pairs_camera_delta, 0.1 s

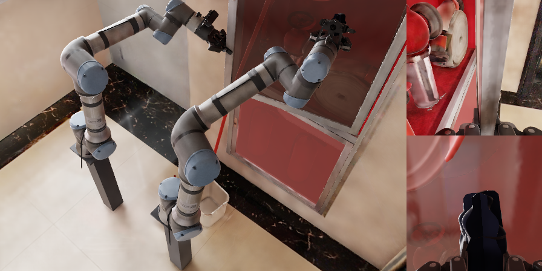R 452 -350 1334, 43 -52 74, 89 35 -28, 36. L 117 -368 1685, 79 60 13, -45 71 -54, 15. Camera 2253, 0 -61 -79

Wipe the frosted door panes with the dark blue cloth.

R: position x=+23 y=+12 z=-5 rotation rx=-0.1 ry=-0.2 rz=+0.2 grip=-36 | L: position x=-1 y=+2 z=-1 rotation rx=-0.2 ry=-0.1 rz=+0.2 grip=-14
